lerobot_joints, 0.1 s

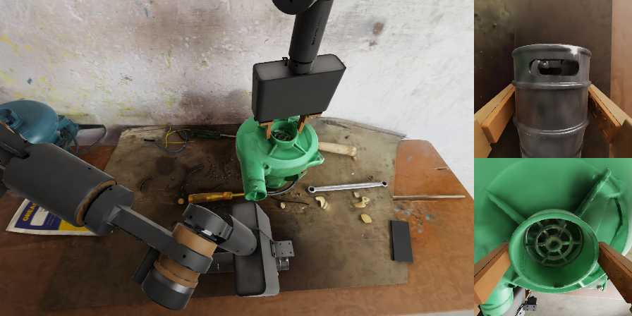R joints 46 98 145 60 126 -70 -136, 593 -98 184, 0 0 -100, 21 -98 0, 62. L joints -30 100 14 -106 -74 56 -35, 372 -72 31, 3 -39 -92, -100 -7 -1, 50. Base. Head 0 55. Camera 273 1 541, 57 0 -82, 0 -100 0
{"right_j1.pos": 46.3, "right_j2.pos": 97.9, "right_j3.pos": 145.5, "right_j4.pos": 60.5, "right_j5.pos": 125.7, "right_j6.pos": -69.7, "right_j7.pos": -136.1, "right_grip.pos": 86, "left_j1.pos": -30.0, "left_j2.pos": 99.6, "left_j3.pos": 13.8, "left_j4.pos": -105.6, "left_j5.pos": -73.9, "left_j6.pos": 56.4, "left_j7.pos": -34.6, "left_grip.pos": 70, "forward.pos": 0.0, "left.pos": 0.0, "turn_left.pos": 0.0, "pan.pos": 0.0, "tilt.pos": 54.9}

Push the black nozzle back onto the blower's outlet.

{"right_j1.pos": 46.3, "right_j2.pos": 97.9, "right_j3.pos": 145.5, "right_j4.pos": 60.5, "right_j5.pos": 125.7, "right_j6.pos": -69.7, "right_j7.pos": -136.1, "right_grip.pos": 29, "left_j1.pos": -30.8, "left_j2.pos": 99.6, "left_j3.pos": 12.5, "left_j4.pos": -106.0, "left_j5.pos": -74.4, "left_j6.pos": 57.4, "left_j7.pos": -37.9, "left_grip.pos": 13, "forward.pos": 0.0, "left.pos": 0.0, "turn_left.pos": 0.0, "pan.pos": 0.0, "tilt.pos": 54.9}
